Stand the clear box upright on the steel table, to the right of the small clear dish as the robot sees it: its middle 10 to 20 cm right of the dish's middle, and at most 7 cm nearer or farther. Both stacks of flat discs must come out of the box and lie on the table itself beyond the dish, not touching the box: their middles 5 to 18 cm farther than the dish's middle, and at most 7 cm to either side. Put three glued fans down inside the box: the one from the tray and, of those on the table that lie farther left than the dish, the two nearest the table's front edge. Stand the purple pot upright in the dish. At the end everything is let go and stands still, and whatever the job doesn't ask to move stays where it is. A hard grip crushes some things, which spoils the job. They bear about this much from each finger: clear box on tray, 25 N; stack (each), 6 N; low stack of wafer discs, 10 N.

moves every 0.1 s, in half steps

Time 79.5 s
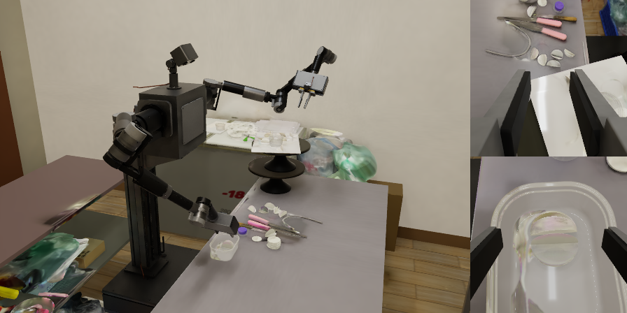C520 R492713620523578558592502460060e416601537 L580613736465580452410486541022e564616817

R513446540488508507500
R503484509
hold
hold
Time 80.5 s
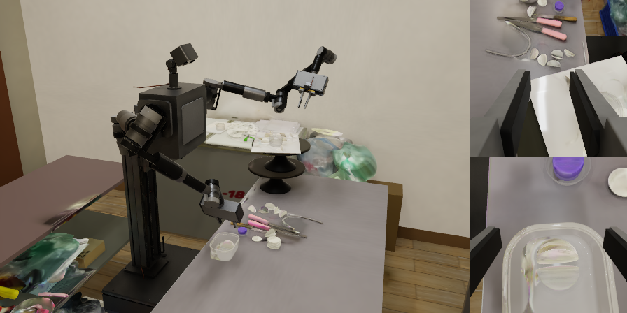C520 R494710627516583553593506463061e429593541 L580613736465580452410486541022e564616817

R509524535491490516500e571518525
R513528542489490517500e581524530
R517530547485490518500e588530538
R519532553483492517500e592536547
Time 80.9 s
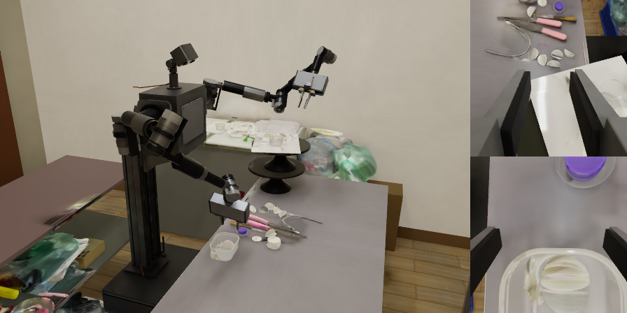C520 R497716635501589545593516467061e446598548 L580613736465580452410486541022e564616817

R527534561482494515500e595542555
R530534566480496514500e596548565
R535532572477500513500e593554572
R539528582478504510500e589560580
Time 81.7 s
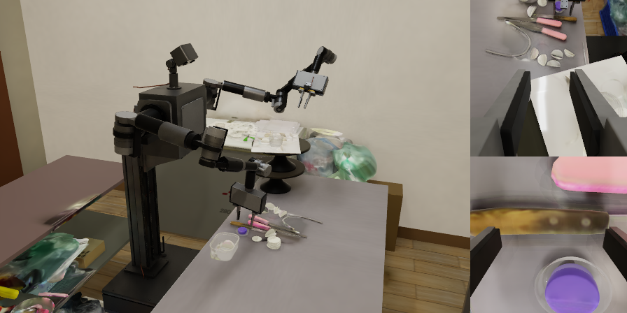C520 R513727665492599514586514451061e480621581 L580613736465580452410486541022e564616817

R532502605484524497500e546560602
R529496607488526496500e537558601
R523490602490526495500e530554598
R514488597490526495500e522548594
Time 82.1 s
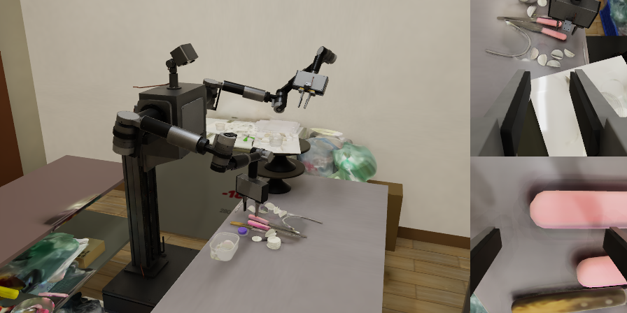C520 R520726685497600504574505433061e488632601 L580613736465580452410486541022e564616817

R509486588492526496500e515540588
R506484579495524498500e509534578
R503484565497522497500e505528566
R498486554497518499500e502520552
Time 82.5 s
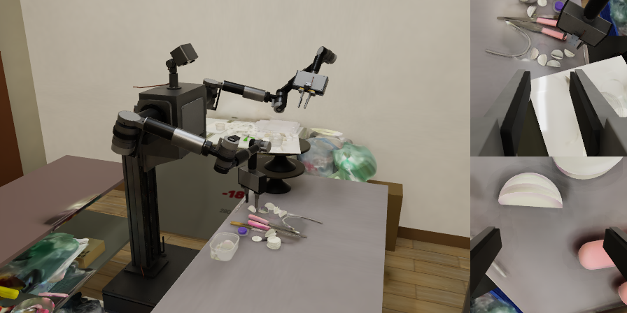C520 R521723699500600500561500421061e490639616 L580613736465580452410486541022e564616817

R497490539497512499500e502514540
R499494526499506498500e500508523
R499498509e500504506
hold
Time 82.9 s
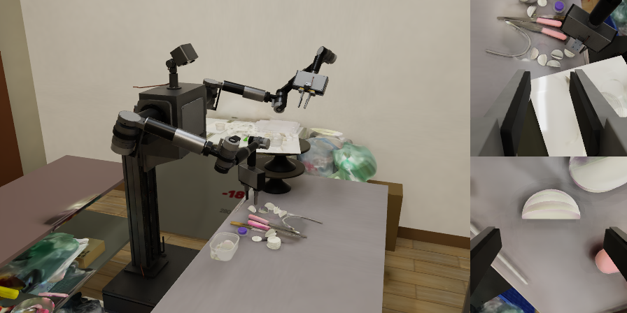C520 R521722704501600499557499418061e490641621 L580613736465580452410486541022e564616817

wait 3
R501512502
R501522502
R499528503
R498528501
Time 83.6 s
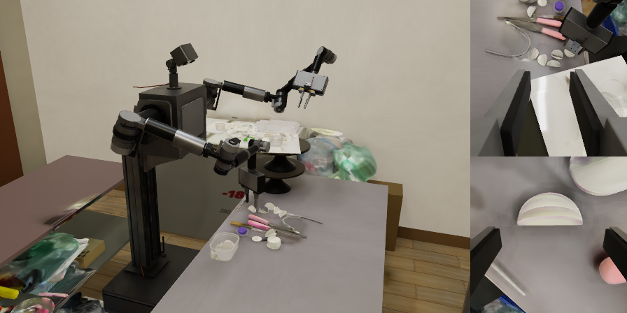C520 R521726704500600499557499418061e489643621 L580613736465580452410486541022e564616817

R500526500
R500526500
R498526501e491526503
R498524501e491526503
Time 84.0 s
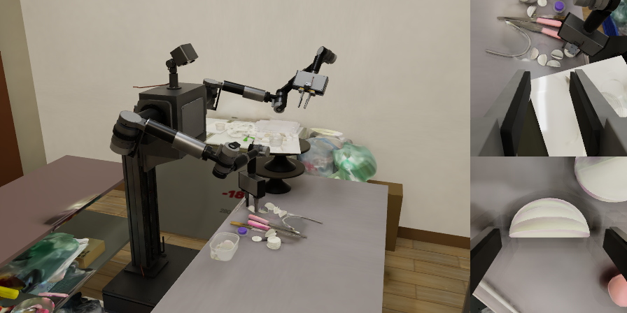C520 R521731704501600499557499418061e488647622 L580613736465580452410486541022e564616817

R499520503
R500516500
R497508499501502502487
R498502501501500502487
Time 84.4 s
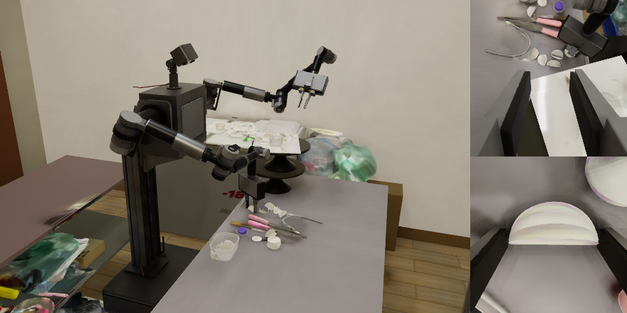C520 R521733704500600500557500418052e487649622 L580613736465580452410486541022e564616817

R502502499500500500494
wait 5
R500492500
R500482500
R500450500
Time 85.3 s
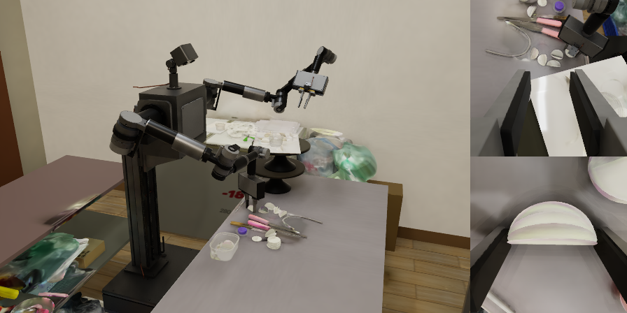C520 R520731704499600500557500418050e487648622 L580613736465580452410486541022e564616817

R500424500
R503450501
R503486501e500502500
hold
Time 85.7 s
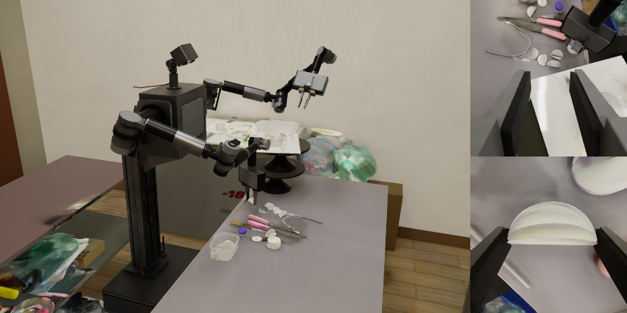C520 R521723704500600500557500418050e489644621 L580613736465580452410486541022e564616817

hold
hold
hold
R504502488499498498500e500496489
R511506453497490497500e501486461
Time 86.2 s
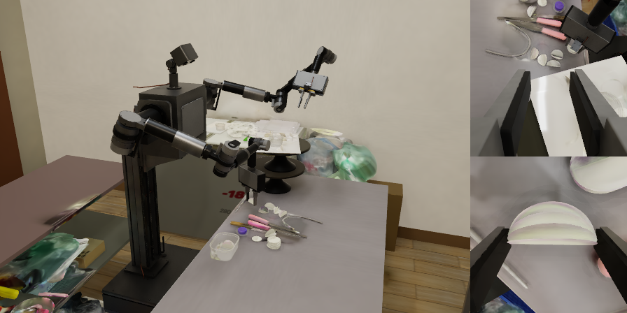C520 R521723702500600500558500419050e488643618 L580613736465580452410486541022e564616817

R519510406493480494500e498470426
R522510362493474492500e492452390
R513508327489470493500e480434365
R499502300488466496500e464418351
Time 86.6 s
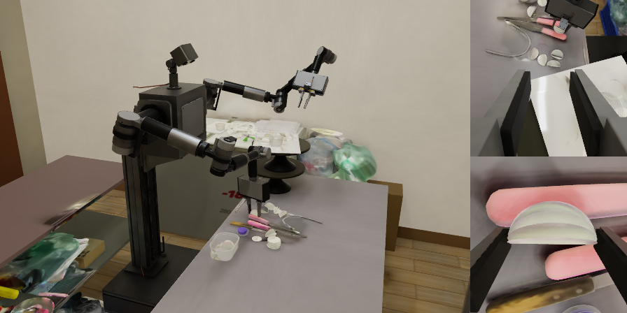C520 R523725673505600495575493434050e485633596 L580613736465580452410486541022e564616817

R477494287489464500500e445406344
R451486286492468503500e423400343
R428480298496472506500e404400354
R410476320498474507500e390406370
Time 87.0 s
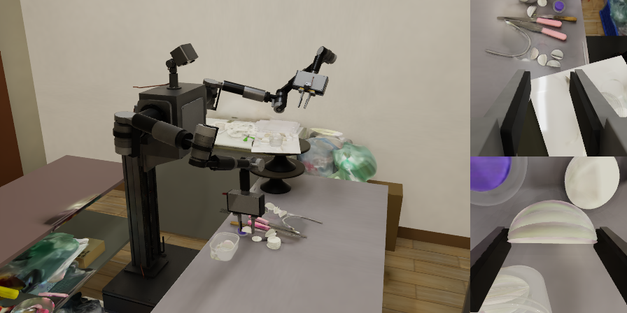C520 R511723632504600492589493455049e469614566 L580613736465580452410486541022e564616817

R399474354503478508500e383416390
R397476389507484506500e384430411
R410478422508488504500e397446434
R431482451508492504500e420464455
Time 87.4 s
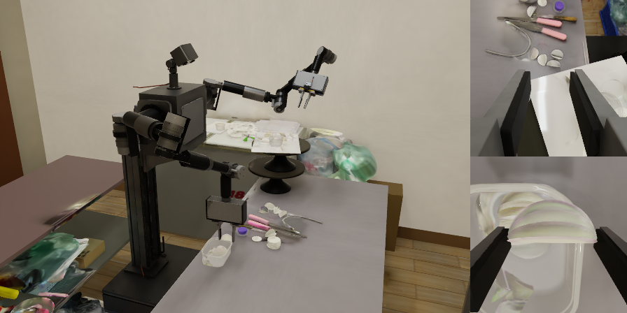C520 R491718611500600498594499466049e448600549 L580613736465580452410486541022e564616817

R459490475505496502500e450480474
R485496488e479492491
R497498497
hold
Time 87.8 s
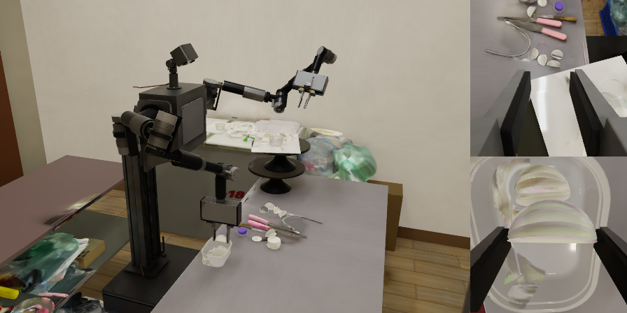C520 R488717609500600499594500467049e442598546 L580613736465580452410486541022e564616817

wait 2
R494510502500502500500
R488520502502504499500
R488524502
R488524502500504500500
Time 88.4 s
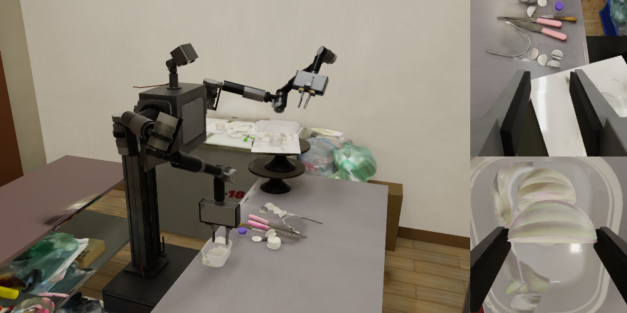C520 R487720609501600500594499465049e442600546 L580613736465580452410486541022e564616817

R492524501
R494524500
R496524501
R496524501
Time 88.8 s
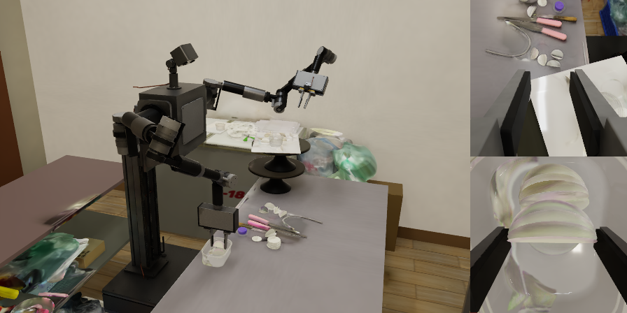C520 R485725609501600500593499464049e443602546 L580613736465580452410486541022e564616817

R498524501e515504507
R498526501e515504507
R500524500
R500524500
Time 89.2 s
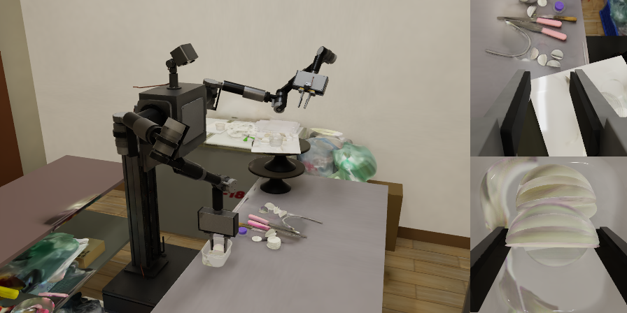C520 R485730610501600500593500464050e446604547 L580613736465580452410486541022e564616817

R497520499
R497514499
R500508500500500500506
R500504500500500500506
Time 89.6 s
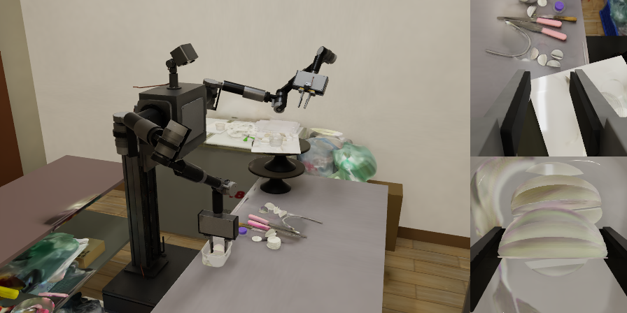C520 R485733610501600500593499464054e446605547 L580613736465580452410486541022e564616817

hold
hold
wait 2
R500492500
R500484500
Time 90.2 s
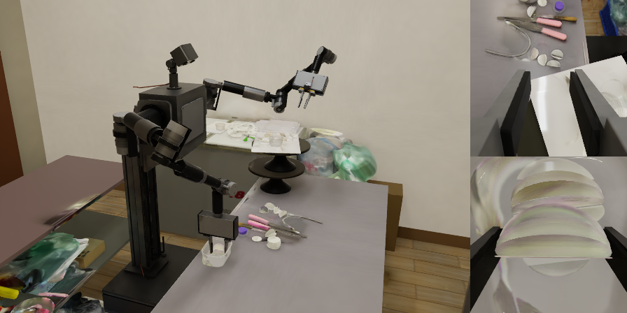C520 R485732610500600500593500464055e446605547 L580613736465580452410486541022e564616817

R500464500
R500444500
R504436499
R504438499
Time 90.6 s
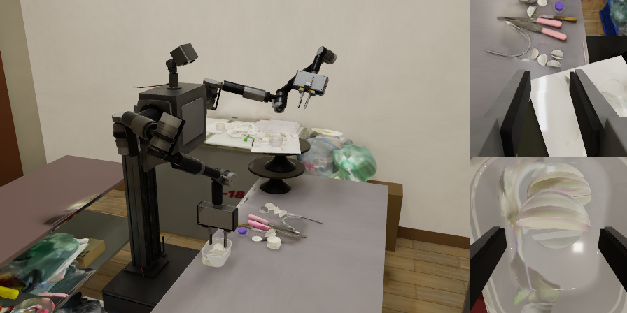C520 R484722610500600500593500464055e443598546 L580613736465580452410486541022e564616817

R493426494500500500526
R481414490500500500526e454438491
R474416486499500498506e445440488
R470424481
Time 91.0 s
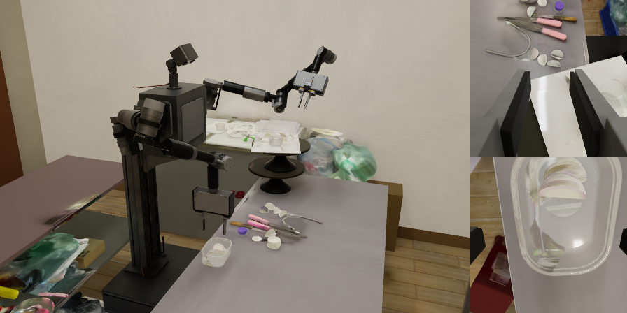C520 R480705608500600500593500464081e434589544 L580613736465580452410486541022e564616817

R483458489
R499488496
hold
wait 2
R513530501e523514504
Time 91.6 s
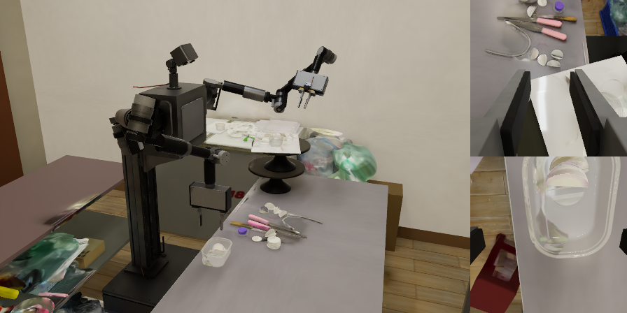C520 R479702607501600500593499464081e431587544 L580613736465580452410486541022e564616817

R537588508500504500500e568544516
R535602513e575554519
R510554511e541532513
R500512504
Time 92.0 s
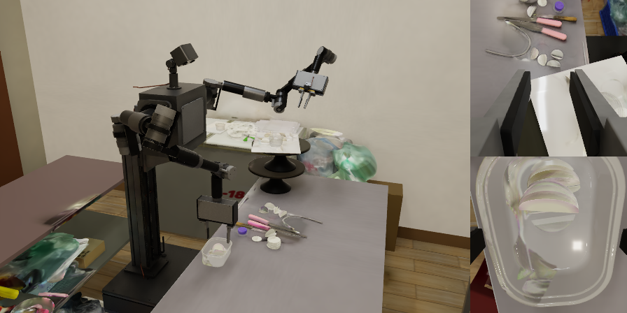C520 R484716608500600500593499463081e441594546 L580613736465580452410486541022e564616817

hold
hold
hold
R500504500492502503479
R500506500486504507479
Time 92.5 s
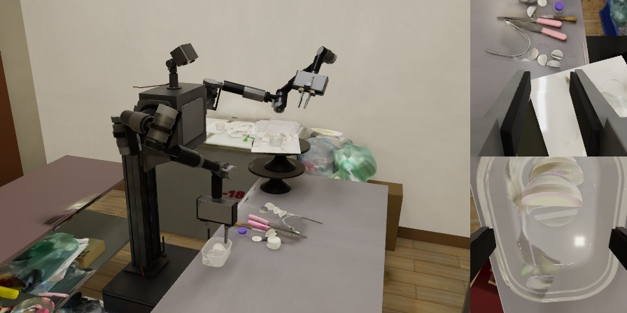C520 R484717608498600496592500461065e443594548 L580613736465580452410486541022e564616817

R501508504488502507492
R502510506491502503500
R501512508491502503500
R503514508489502506500
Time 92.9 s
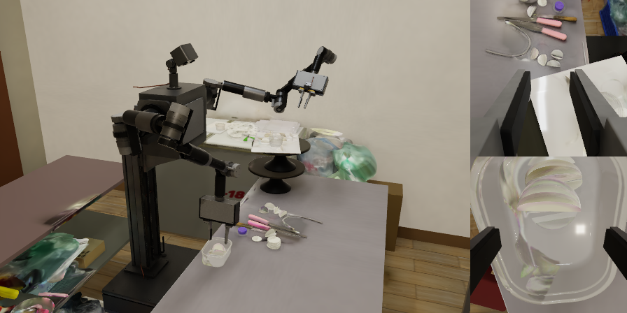C520 R485718609495599488591500459061e452594553 L580613736465580452410486541022e564616817

R503514508489502506500
R503514508489502504500
R500514506491502503500
R500512506493502505500
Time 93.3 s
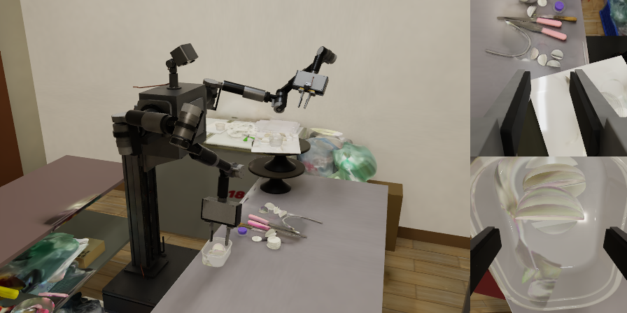C520 R485721610491598481591500458061e460596558 L580613736465580452410486541022e564616817

R500516504e525502521
R501520502e518504515
R499522498
R499522498
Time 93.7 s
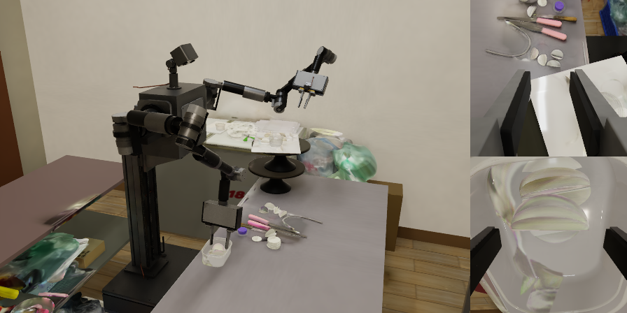C520 R485725610490597480590500457061e463597561 L580613736465580452410486541022e564616817

R497518499
R497514499
R500508500498500501486
R500502500498500501486
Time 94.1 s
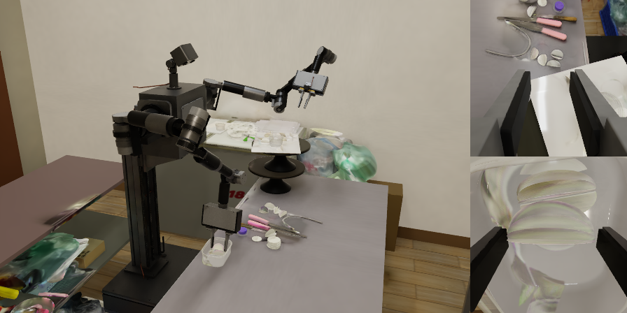C520 R485728610490597480590500457051e464599561 L580613736465580452410486541022e564616817

R500500500500500500495
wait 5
R500492500
R500484500
R497472486512492493500
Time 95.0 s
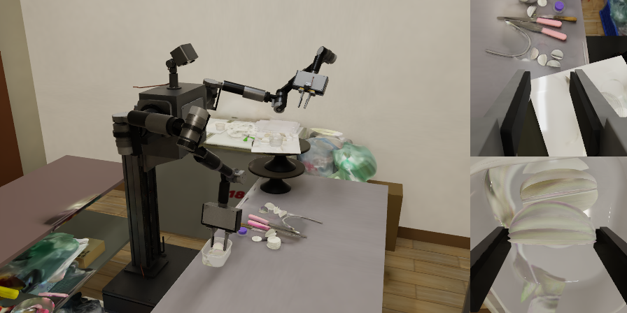C520 R484726610491598481591501459049e462598560 L580613736465580452410486541022e564616817

R492466473526486488500
R491476469518494491500
R494490479507498495500
R496496489506498498500
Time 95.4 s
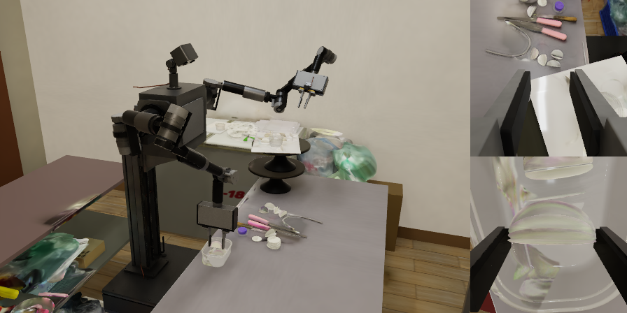C520 R483722606497600492593500464049e448594550 L580613736465580452410486541022e564616817

R496496489
R498496488504498499500
R499498492
R497498492504500499500
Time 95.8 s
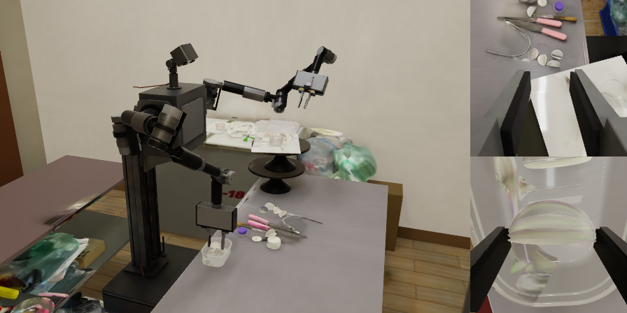C520 R482722604498600494594500465049e444594548 L580613736465580452410486541022e564616817

R498498494
R499498492502498499500e491488499
R498498494e494488500
R498498494502500499500
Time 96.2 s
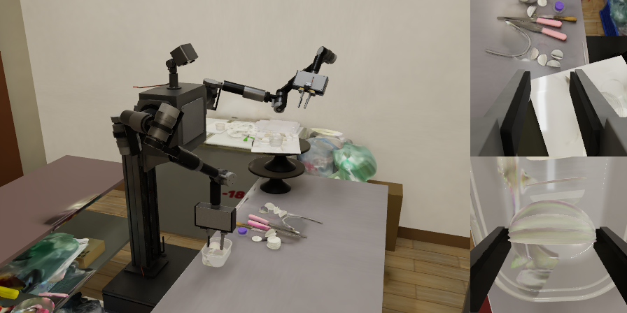C520 R482721602498600496594500466049e442593547 L580613736465580452410486541022e564616817

R499498496
R498498494502498499500
R498498494
R498498494
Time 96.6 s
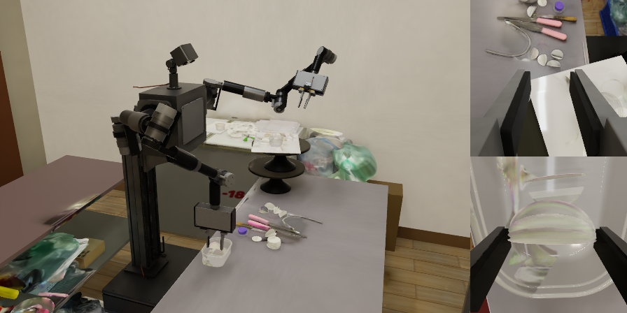C520 R482721602499600497594500467049e440592546 L580613736465580452410486541022e564616817

R500498496502500499500
R499498496
R499498496502498499500
R499498496
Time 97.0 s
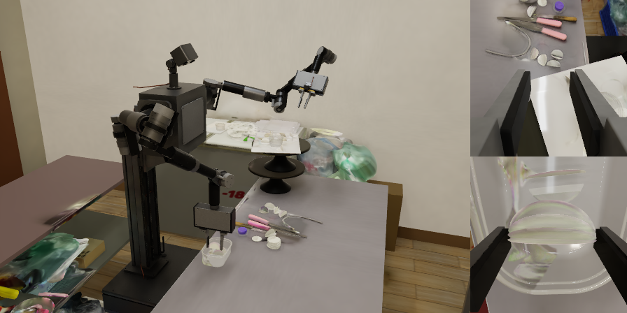C520 R481720601499600498595500468049e438592545 L580613736465580452410486541022e564616817

R498498494502500499500e493488498
Re496488501
hold
hold
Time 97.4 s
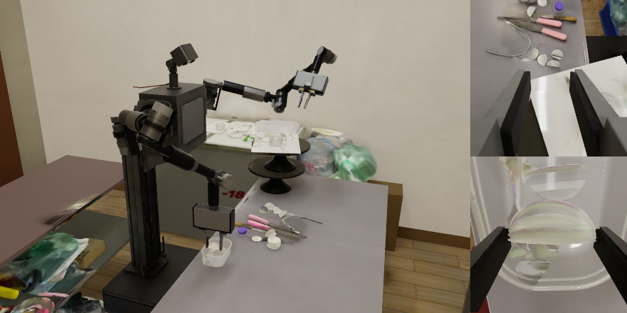C520 R481720600499600499595501468049e437591545 L580613736465580452410486541022e564616817

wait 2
R500510496501498497500
R500518489
R498522488
R497524492
